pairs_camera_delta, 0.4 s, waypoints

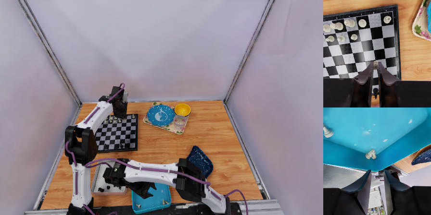R -47 384 708, 30 58 75, 51 -77 39, 24. L -236 58 970, 5 20 98, 100 3 -6, 8. Camera 886, 1 -67 -74

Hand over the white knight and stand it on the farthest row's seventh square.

R: position x=+11 y=+5 z=+4 rotation rx=+11.3 ry=+29.7 rz=+27.3 grip=-1 | L: position x=-21 y=-23 z=+48 rotation rx=+8.2 ry=-1.9 rz=+0.5 grip=-7
